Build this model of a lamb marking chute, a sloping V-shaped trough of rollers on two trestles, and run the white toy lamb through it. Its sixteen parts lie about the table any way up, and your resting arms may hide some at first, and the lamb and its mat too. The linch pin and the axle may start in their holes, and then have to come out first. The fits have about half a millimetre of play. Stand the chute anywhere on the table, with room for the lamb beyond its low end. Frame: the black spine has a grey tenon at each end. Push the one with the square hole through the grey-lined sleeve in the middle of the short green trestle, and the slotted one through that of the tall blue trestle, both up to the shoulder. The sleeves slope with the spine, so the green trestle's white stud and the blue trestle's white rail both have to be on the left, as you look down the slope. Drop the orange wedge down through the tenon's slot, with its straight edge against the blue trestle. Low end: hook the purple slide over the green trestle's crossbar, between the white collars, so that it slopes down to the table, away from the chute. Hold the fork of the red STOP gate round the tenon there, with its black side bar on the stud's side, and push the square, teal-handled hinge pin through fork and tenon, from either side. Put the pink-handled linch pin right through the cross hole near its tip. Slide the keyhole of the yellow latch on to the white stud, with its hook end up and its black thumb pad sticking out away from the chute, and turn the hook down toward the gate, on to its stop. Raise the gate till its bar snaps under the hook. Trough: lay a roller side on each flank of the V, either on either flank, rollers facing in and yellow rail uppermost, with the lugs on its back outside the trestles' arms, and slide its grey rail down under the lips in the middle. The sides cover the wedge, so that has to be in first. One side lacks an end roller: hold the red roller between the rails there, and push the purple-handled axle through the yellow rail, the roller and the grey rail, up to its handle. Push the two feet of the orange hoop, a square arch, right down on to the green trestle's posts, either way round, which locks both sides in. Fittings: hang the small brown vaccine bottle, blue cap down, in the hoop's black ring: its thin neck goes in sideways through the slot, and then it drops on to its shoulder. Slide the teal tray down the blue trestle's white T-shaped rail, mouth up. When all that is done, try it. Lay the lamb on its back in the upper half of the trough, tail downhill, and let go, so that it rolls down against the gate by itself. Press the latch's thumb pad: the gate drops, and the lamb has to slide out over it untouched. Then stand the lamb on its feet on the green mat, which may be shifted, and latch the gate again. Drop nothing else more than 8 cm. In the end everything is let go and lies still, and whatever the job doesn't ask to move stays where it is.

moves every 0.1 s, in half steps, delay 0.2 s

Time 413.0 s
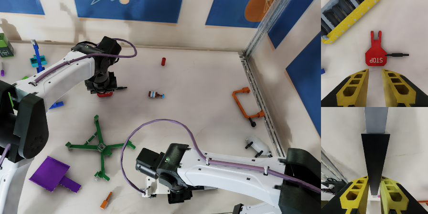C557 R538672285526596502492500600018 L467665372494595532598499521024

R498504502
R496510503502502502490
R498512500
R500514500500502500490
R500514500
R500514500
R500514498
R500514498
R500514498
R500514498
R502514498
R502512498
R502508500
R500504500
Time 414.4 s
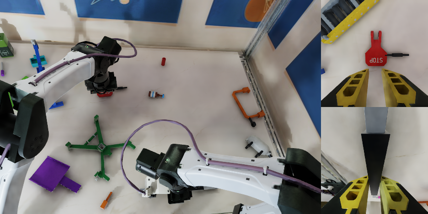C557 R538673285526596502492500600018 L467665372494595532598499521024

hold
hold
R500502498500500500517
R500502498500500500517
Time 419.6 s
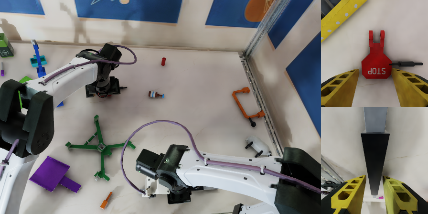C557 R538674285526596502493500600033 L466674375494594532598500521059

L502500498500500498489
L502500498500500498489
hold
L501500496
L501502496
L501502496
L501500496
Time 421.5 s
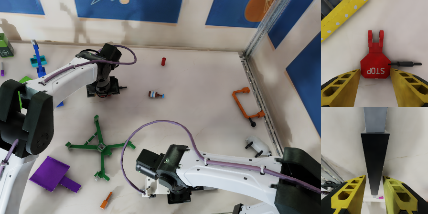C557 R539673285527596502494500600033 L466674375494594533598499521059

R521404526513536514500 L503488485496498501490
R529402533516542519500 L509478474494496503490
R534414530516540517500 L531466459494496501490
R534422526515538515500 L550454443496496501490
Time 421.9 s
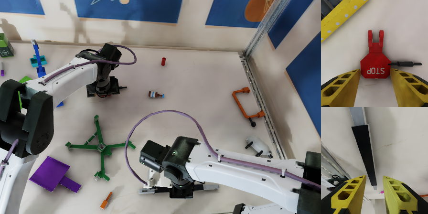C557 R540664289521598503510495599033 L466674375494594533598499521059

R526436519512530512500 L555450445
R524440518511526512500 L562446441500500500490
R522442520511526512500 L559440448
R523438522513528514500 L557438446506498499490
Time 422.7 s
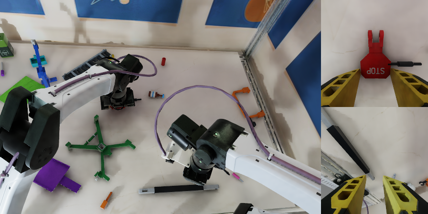C557 R548653296511599509542487590033 L483669357496596527598499520059

R533420534519542525500 L538448462510498500490
R528428527517536523500 L545448450510498500490
R522436520514532520500 L546448442511496502490
R518440517514528520500 L547448440511496502490
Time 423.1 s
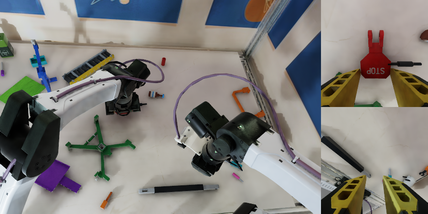C557 R554647302506599516560484578033 L489667350497597526598498519059

R510448510511520516500 L533454459511494502490
R511444512514520518500 L531458459511494502490
R511442514514520518500 L532462457511494502490
R516436519516526519500 L538462446511496504490
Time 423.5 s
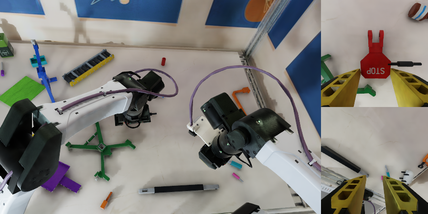C557 R557643305503598519570484569033 L497666340498597526598498518059

R509442513514518518500 L534460457511498502490
R509444513516518517500 L536462456511500502490
R511442514516522519500 L534466457511498502490
R514436522518526521500 L541470447511498502490
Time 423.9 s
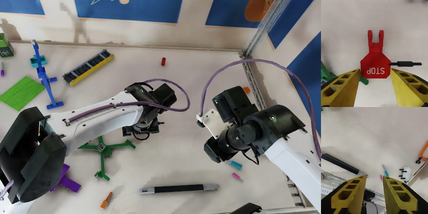C557 R560640308501597523579485560033 L504665331498597525599498516059

R507440517518520519500 L533470459511498502490
R510438519518520519500 L536472456511500502490
R512434520520524521500 L537476458511500502490
R515430524522526520500 L535478461511502504490
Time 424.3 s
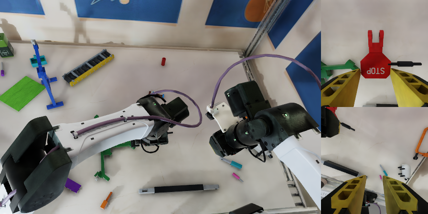C557 R563636311499596527587488547033 L512666321498597525599498515059

R517424527525532522500 L532478467511502504490
R522420530525536524500 L524480479511500502490
R524420532525536524500 L530486474513498502490
R522424530525534522500 L539492462513498502490
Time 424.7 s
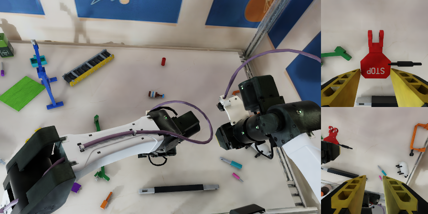C557 R567631314498595532594491532033 L517666314499597525599498512059

R516430528524528520500 L551496445513502504490
R513434524523524516500 L550504443511502504490
R510438522521518514500 L542510455511502504490
R508442523521514512500 L531510470511498504490
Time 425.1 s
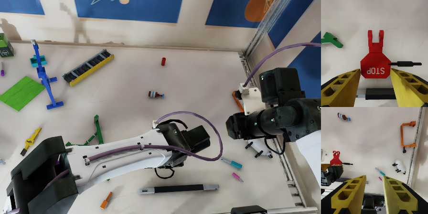C557 R572626318498592538599496515033 L524666304501596527599497510059

R506444521520510510500 L525506481511498502490
R502450520518508509500 L522502490513498502490
R499454516518504507500 L520504496513500502490
R497456515515502505500 L516508501513500502490
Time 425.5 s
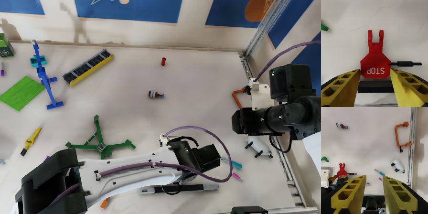C557 R574623319498591541600498508033 L527669298500596527600497509059

R494458513515500505500 L515512503511500502490
R494458513515500505500 L513516504511500502490
R494460513515500505500 L513520502511500504490
R494460513515498505500 L510522500511500504490
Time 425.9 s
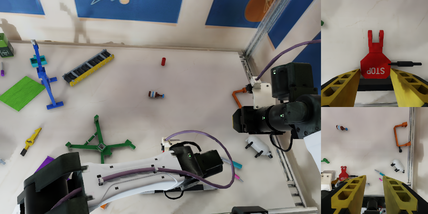C557 R574623319498591541600499507033 L528670296500596527600497509059

R496466509513498504500 L511518502511500504490
R497478505511500502500 L507512507511500504490
R498486502506500501500 L508508511511500502490
R498490502506500501500 L506506511511500502490
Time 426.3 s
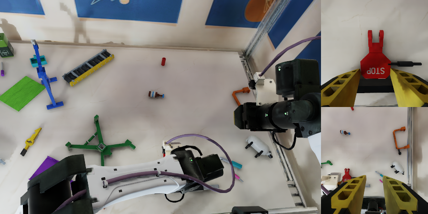C557 R574619321497589545600500507033 L528672295500596527600498509059

R498490502 L506506511511500502490
R500492502 L506504511511500502490
R500496502 L506504509509500502490
L505500505506500501490
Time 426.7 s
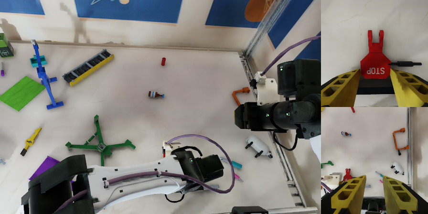C557 R574618321496589546600501507033 L529672295499596529600498509059

L507496505
L507492505
L507492503
L506492501
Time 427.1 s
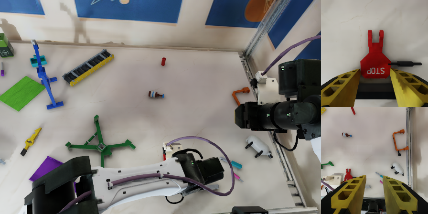C557 R574618321496588547600501507033 L528673296498595531600500509059

L506494501
L504496501
L502498500
hold
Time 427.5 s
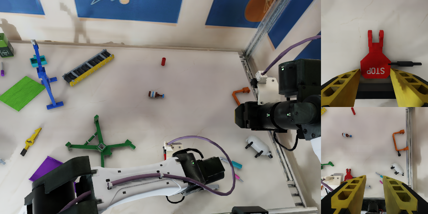C557 R574618321496588548600501507033 L529673296499595532600498509059

hold
L502502500
L502506500
L502510500
L500512498
L500512498
L495512497
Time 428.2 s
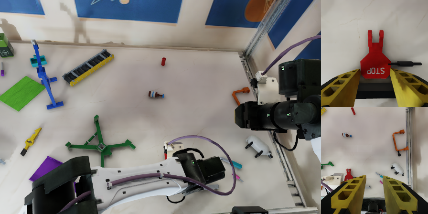C557 R574618321496588548600501507033 L530673296500595532600497509059

L495512497
L493512497
L493514497
L493512497
L493512497
L493508497
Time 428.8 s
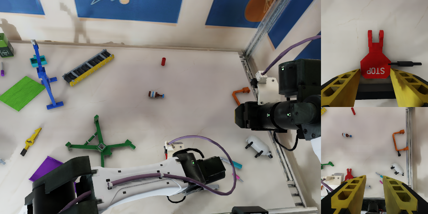C557 R574618321496588548600501507033 L530673297500595532600497509059

L493506497
L495504497
L498502498
hold
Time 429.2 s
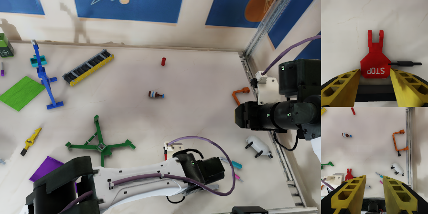C557 R574618321496588548600501507033 L530674296499595532600498509059

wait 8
L498502498500502502517
L498502498500502502517
L498502498500502502513
hold
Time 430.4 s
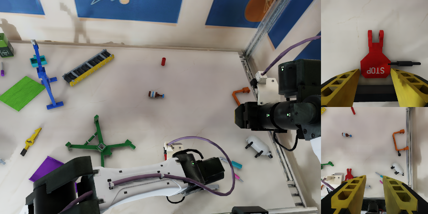C557 R574618321496588547600501507033 L530674296499595532600498509074

hold
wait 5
L490484492496502503500
L482466483495502505500
L457452486491506506500
